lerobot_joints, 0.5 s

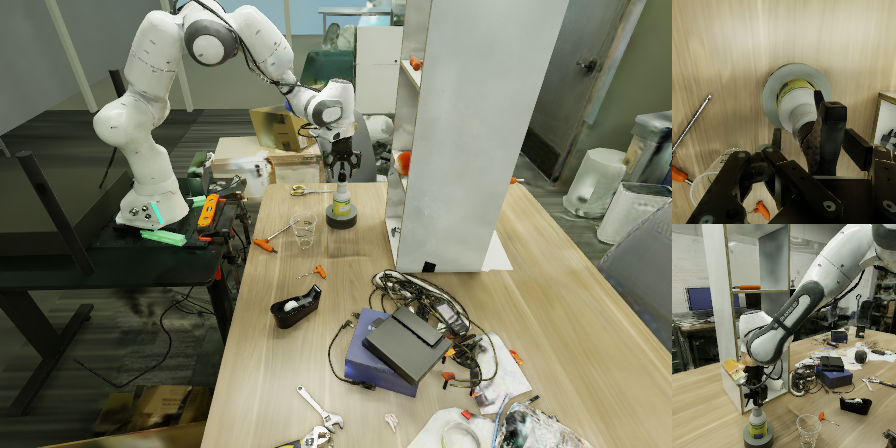R joints -7 35 27 -111 -27 142 126, 586 207 204, 0 0 -100, 100 1 0, 59. Camera 579 -1000 872, -1 80 -59, 100 1 0
{"j1.pos": -7.3, "j2.pos": 35.5, "j3.pos": 27.5, "j4.pos": -111.0, "j5.pos": -26.6, "j6.pos": 141.9, "j7.pos": 125.7, "grip.pos": 74}

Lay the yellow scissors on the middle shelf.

{"j1.pos": -10.1, "j2.pos": 28.7, "j3.pos": 32.3, "j4.pos": -111.1, "j5.pos": -23.1, "j6.pos": 135.2, "j7.pos": 122.9, "grip.pos": 75}
